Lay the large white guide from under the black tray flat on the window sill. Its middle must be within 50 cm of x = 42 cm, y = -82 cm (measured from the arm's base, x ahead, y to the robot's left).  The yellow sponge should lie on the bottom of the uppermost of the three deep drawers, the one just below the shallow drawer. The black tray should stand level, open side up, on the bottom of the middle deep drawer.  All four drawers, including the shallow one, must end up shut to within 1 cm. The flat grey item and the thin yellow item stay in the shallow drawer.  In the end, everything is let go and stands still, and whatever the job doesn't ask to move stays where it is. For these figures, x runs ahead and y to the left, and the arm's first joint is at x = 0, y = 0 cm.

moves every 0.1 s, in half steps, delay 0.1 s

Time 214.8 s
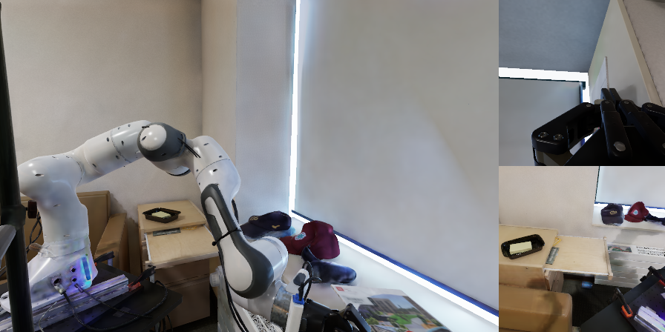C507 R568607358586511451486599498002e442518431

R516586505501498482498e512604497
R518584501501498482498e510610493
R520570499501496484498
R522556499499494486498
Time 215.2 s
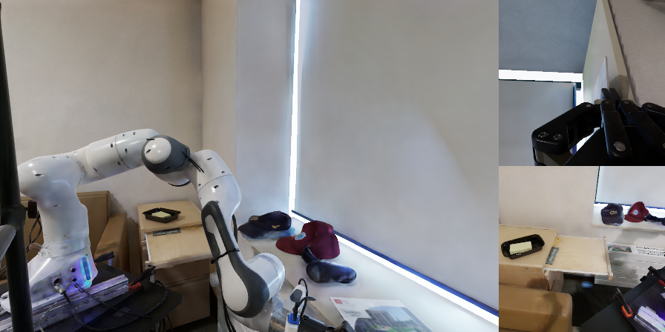C507 R567618359586508450490600499002e443525431

R520534497499494488498
R518522497499496490498
R514514497500496492524
R512512497500496492524
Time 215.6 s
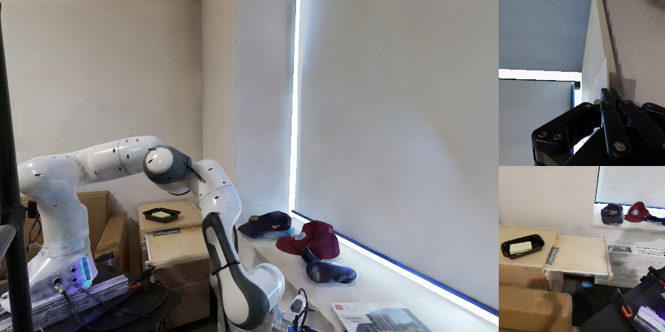C507 R568621359587506450492600498004e444531431

R510512497500496492522
R510512497500496492513
R508512498502496494505
R506512498
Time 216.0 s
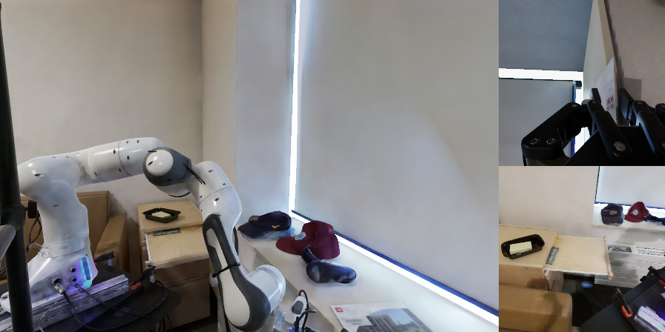C507 R569621359587504451494600498026e444532430

R504506500
hold
R502496502
R500496502
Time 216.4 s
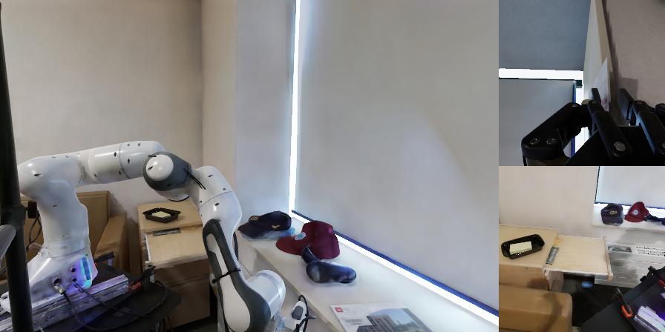C507 R570623359588503452496600499026e444535430

R498496502
hold
R482498493
R467498486
R451500481e501478526
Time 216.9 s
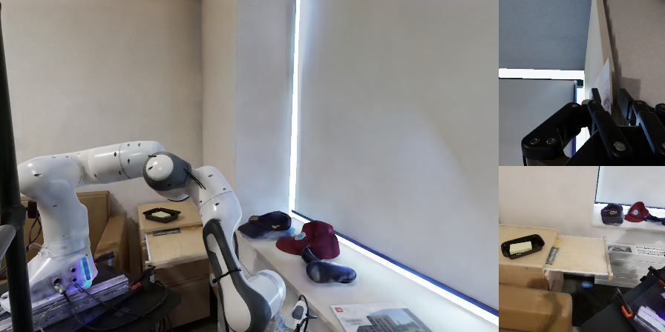C507 R569623358588503452496600499026e444535430

R441498479e500474534
R449502489498500502474
R460508500498498502474
R472508508498498500477
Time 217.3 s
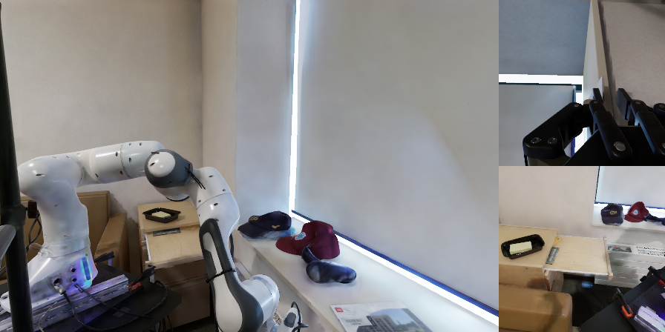C507 R564624353587503452496600499019e444534431

R480504509500498500486
R486500509500498500495
R490498509
R505498516
